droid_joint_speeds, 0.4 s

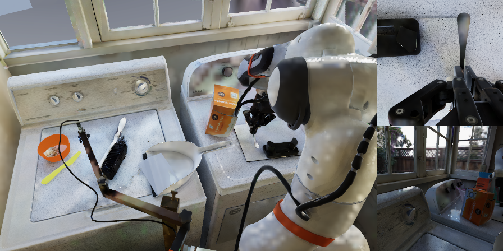R joints 12 14 -9 -121 10 123 -20, 516 62 96, -21 11 -97, -28 95 16, 6. Camera -222 207 869, 67 11 -73, 17 -98 2

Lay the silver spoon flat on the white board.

[-0.01, 0.15, 0.01, 0.01, 0.04, 0.11, -0.06, 1.00]
